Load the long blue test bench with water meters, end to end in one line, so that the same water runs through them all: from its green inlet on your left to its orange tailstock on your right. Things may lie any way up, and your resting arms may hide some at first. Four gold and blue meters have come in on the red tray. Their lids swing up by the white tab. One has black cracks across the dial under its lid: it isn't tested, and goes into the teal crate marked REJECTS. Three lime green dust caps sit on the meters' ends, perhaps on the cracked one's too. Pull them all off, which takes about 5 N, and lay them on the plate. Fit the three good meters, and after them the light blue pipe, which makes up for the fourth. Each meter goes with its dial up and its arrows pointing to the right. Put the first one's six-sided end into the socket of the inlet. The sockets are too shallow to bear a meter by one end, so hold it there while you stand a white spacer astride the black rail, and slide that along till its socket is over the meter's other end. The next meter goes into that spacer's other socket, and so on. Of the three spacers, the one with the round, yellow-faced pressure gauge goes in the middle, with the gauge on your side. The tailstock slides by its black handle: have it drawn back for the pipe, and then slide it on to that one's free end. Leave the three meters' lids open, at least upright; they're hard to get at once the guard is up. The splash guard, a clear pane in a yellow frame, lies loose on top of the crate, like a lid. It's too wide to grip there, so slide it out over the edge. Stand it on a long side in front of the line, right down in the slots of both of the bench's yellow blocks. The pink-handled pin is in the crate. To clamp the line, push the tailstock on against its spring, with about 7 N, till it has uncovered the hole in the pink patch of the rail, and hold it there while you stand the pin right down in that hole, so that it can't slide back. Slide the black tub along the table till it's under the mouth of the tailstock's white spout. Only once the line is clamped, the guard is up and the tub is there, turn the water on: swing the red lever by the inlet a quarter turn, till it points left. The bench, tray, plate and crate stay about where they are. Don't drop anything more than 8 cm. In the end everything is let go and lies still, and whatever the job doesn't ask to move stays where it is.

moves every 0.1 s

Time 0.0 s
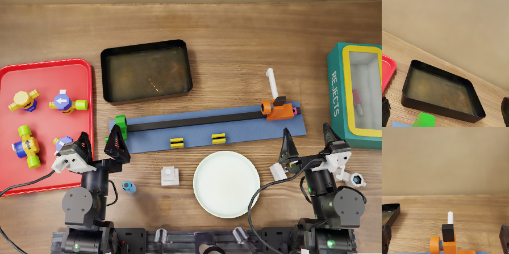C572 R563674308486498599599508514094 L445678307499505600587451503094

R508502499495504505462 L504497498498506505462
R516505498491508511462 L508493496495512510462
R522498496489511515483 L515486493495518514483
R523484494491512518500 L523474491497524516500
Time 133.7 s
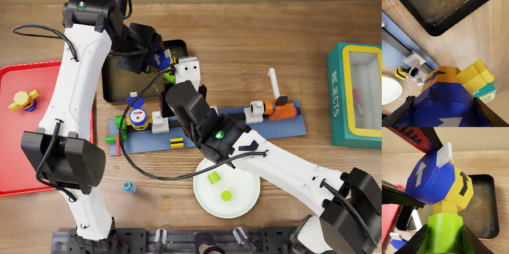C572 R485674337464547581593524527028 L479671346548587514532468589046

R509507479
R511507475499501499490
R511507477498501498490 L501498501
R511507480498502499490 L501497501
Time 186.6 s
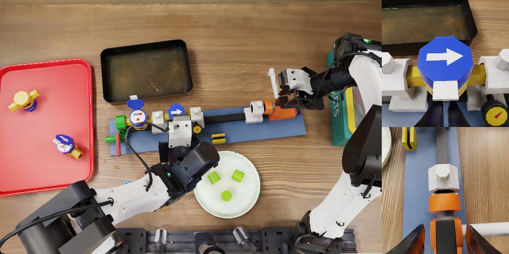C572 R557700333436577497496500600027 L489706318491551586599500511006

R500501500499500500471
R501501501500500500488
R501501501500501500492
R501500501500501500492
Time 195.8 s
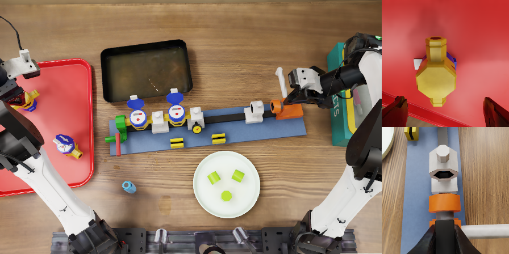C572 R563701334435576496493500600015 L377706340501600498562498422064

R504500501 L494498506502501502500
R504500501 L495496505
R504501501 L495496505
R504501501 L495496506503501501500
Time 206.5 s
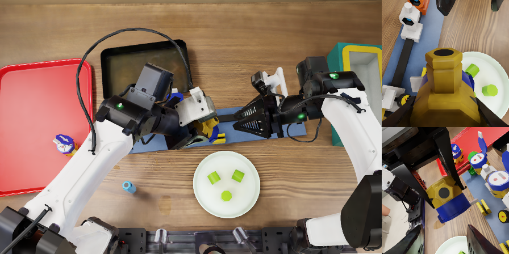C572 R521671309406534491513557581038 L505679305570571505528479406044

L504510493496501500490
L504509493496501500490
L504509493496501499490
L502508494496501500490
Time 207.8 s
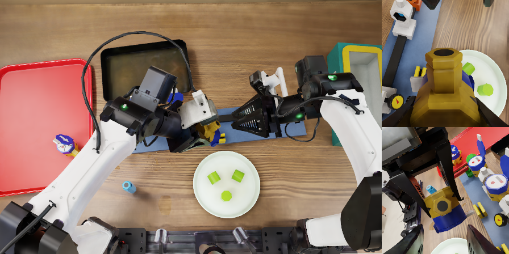C572 R519672310406534492512552585038 L506682303570571502527476407044

R482505496496501500500
R486507496492503499500
R488507497492503498500
R490508498492503497500
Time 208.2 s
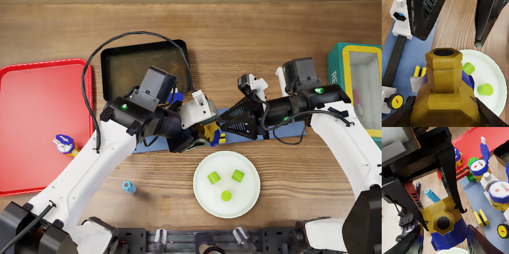C572 R514673309406533492511551586038 L506682303570571501527475407044

R493508499493503497500
R494506499493503497500
R494504499494502498500
R493503498495501499500
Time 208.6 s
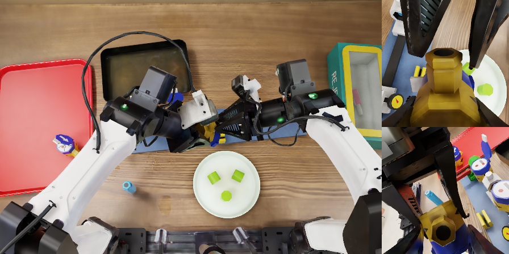C572 R511674309406534492512553584038 L506682303570571501527475407044

R493503498496501500500
R495503498496501500500
R497502499496501500500
R499502500496501499500
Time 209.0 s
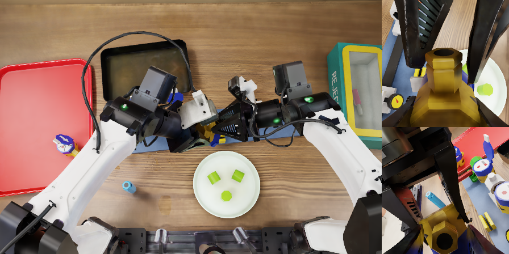C572 R509675308406533492512554583038 L506682303570571501527475407044

R500502500497501499500
hold
hold
R500501500498501500472
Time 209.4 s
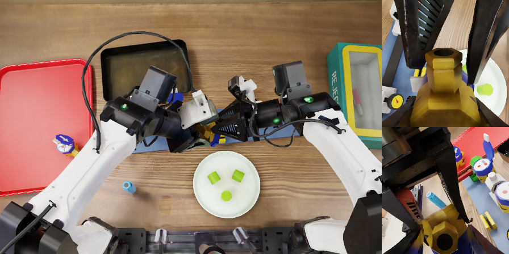C572 R509675308406533492512555582030 L506682303570571501527475407044

R500501500499501500472
R500501500499500500487
R500501501500500499491
R500501501500500499491
R500501501500500499491
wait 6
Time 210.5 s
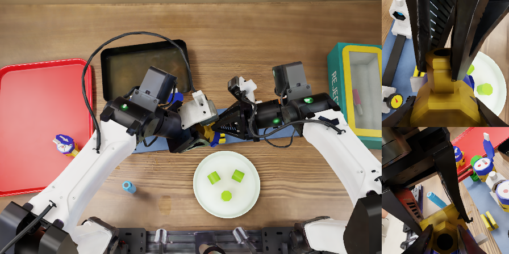C572 R509675308406533492513556582020 L506682303570571501527475407044

hold
hold
hold
L499500501501500500519
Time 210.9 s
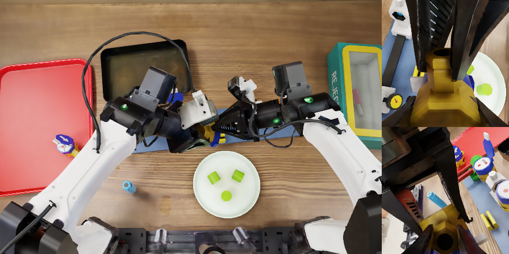C572 R509675308406534492513556582020 L506682303570571501527475407047

L499500501501500500519
L499500501501499500512
R499495499500499503490
R499493499500499504490
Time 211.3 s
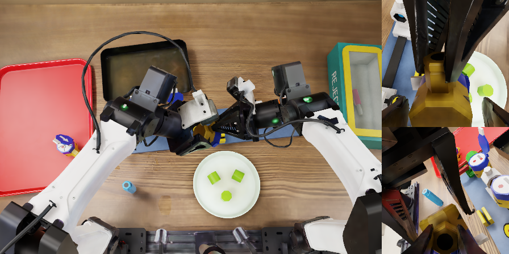C572 R509677308407537493515555582020 L506682304571571502527476407062

R499493498500499504490
R499493499500499504490 L490493500
R499495499 L482484501
R500496500 L478475501
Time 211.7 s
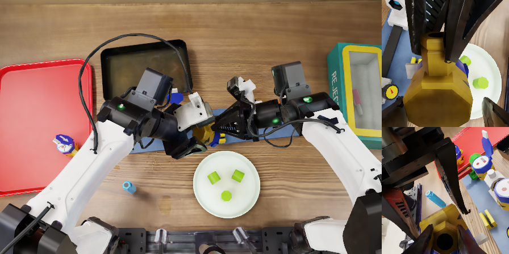C572 R509676308406534492513556582020 L502682301568573498529471409062

R500498500 L479464507506500497500
L480455509510501495500
L479451508511502495500
L486460508511502496500
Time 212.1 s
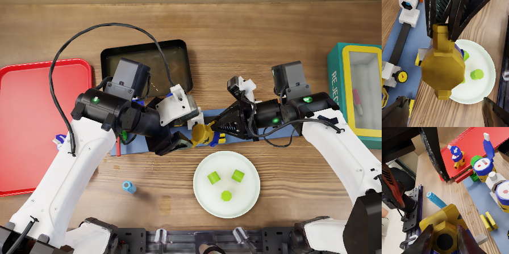C572 R509675308406533491512556582020 L495674302569573501530472409062

L495472507510503496500
L499484504506503497500
R501501498508499498490 L499488504504502498500
R501502496516497497490 L500488504504501498500
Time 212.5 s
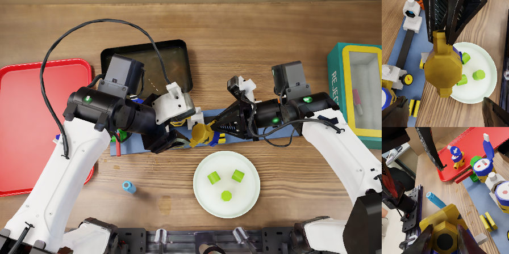C572 R509675308406533492512554584020 L494670302570571503528477407062

R501503495524496496490 L500488505503500498500
R501506493528496495490 L500488505503500498500
R501509491528495494490 L500491503
R501511491527495494490 L500495502
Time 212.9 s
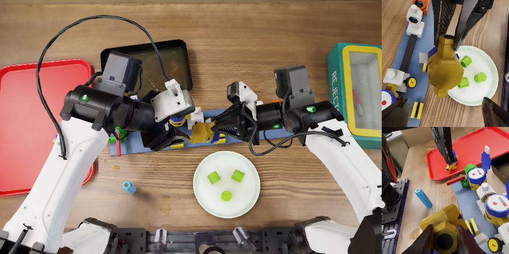C572 R509674307407536498509529595020 L494668303571570505527479406062

R501512493527496493490 L500498501
R501512493527496493490
R502512493527496493490
R502512493527496493490
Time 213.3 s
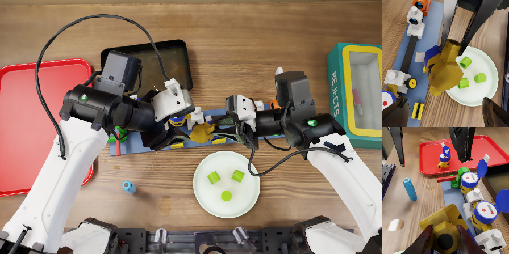C572 R509675306408539505505501600020 L494667304571570505527479406062

R502512494527496493490
R502512494527497492490
R502512495527497492490
R502512495527497492490
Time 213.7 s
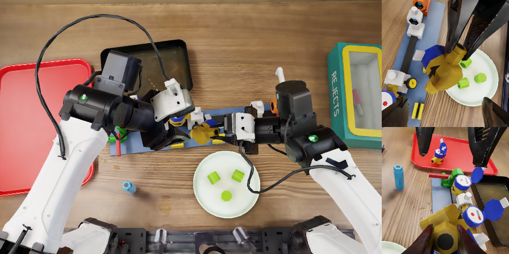C572 R508675304409540512500473596020 L494667304571570505527479406062

R502512496527497493490
R503513496527497492490
R503513496526498492490 L505495501498496508500
R503513496527498492490 L509490502497492515500
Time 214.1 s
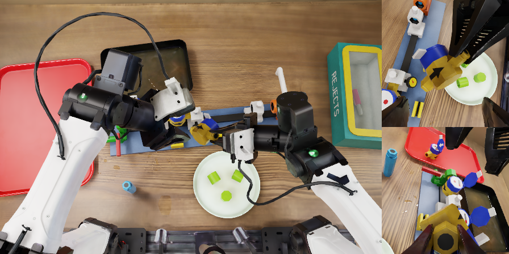C572 R508676302410539519495447585020 L495665303569572505529479406062

R503513497527498492490 L513487505497488520500
R503513497527498492490 L512490507497485523500
R503513498527499492490 L512495510497482524500
R503512498527499492490 L512499512498481525500
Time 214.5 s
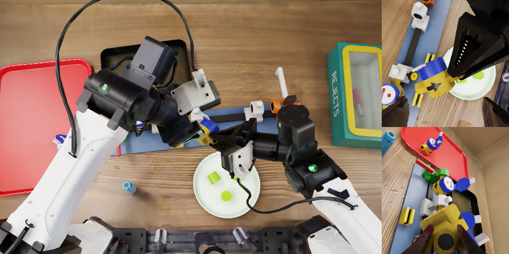C572 R508676300410535525489426566020 L501658303553584508540483410062

R504512499524500493490 L511510511498482523500
R504512501520500493490 L508518511498484519500
R504512501515501493490 L504521508498487516500
R503511501513501494490 L503518506498489513500
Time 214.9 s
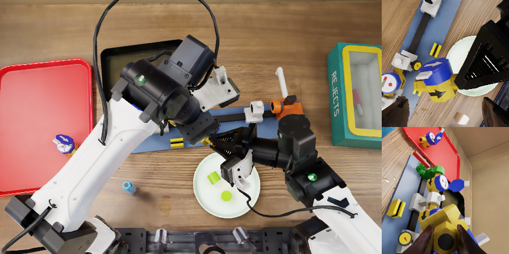C572 R508677299410533529485415551020 L505662305537592510552488415062

R503509502511502495490 L503513505499492511500
R503510501515501495490 L501509504500494508500
R503511500520500494490 L499507504501496505500
R503511498524500493490 L499505503502497504500
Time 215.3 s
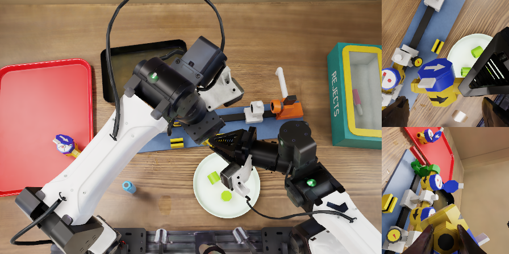C572 R508677298410529532483408535020 L506663305532594510556489418062

R504512498526500493490 L499505502501498504500
R504511499527500493490 L499505502501498504500
R504512500526500492490 L500505501501499503500
R504512500525501492490 L500505501501499503500
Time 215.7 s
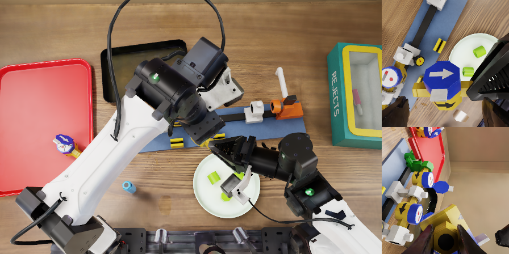C572 R507678297409522535479403509020 L506663305531595511557491418062

R504511500525501493490 L500504501
R504511501518502494490 L500504501
R504511503510503495490 L500503501
R503509504505504496490
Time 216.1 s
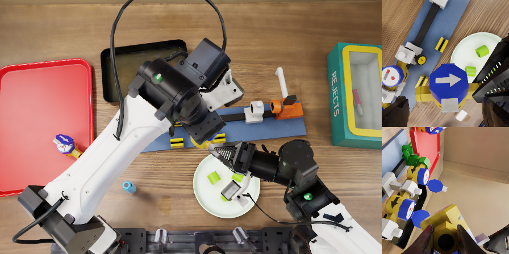C572 R508679296409519536477403492020 L506664306529595512558492419062

R503508504503505497490
R503508504502505497490
R504508505502505497490
R504506505501504498490
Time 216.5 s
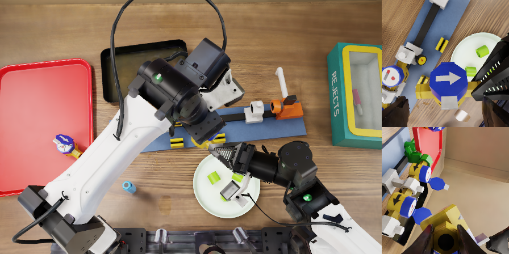C572 R508680296410520539475404491020 L506664306529595512558492419062

R502504503501503499490
R501502502
hold
hold
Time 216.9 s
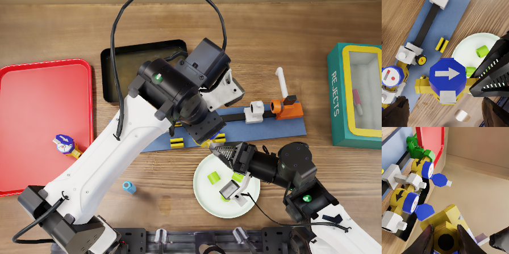C572 R508681297411520541474404491020 L506664306529595512558492419062

hold
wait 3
L501514499498500501500
L503524499497500502500
L502528497496500503500
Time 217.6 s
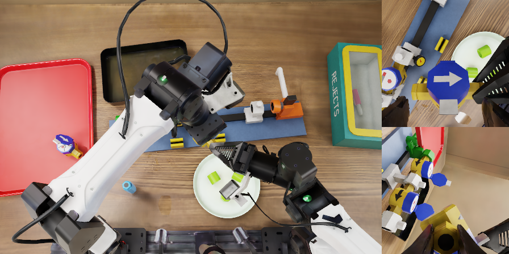C572 R508680297411520541474404490020 L506668306528595511558492419062

L502523497497500503500
L502518498498500502500
L502514499
L501512500
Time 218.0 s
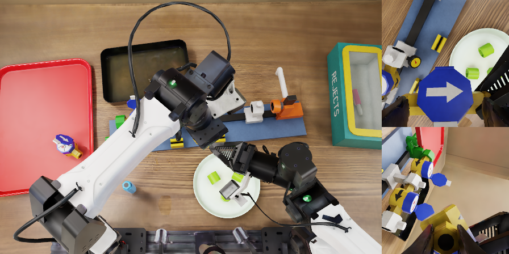C572 R508681297411520541474404491020 L508676306526596508557491418062

L501510500498499501500
L501509499
R500498500 L500508499
R500497500 L502506500499499500500
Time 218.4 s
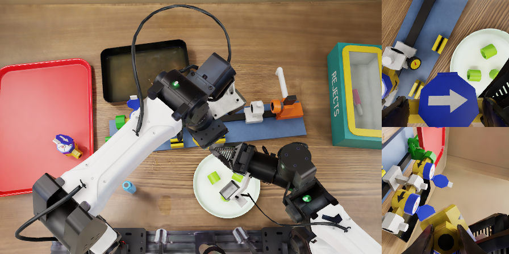C572 R508681296411521540474404491020 L508678306526596508558492419062

R500497500 L505504501500499499500
R500497501 L505503501
R500497501 L503502500
R500497501
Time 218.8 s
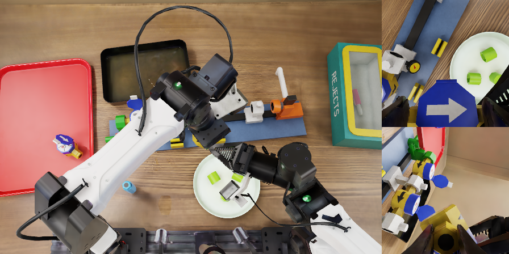C572 R508681296411521540474404491020 L509679307527596509558492419062

R500497501
R500497501
R500498501
R500498501
hold
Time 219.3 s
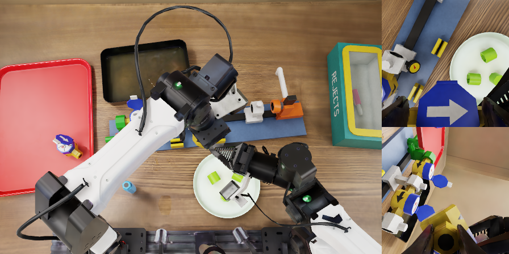C572 R508681296411520540474404491020 L509679307526596509558491419062

R500498501
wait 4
R500498501
L500499500500501500471
L500500499500501500471
L500499500501500500487
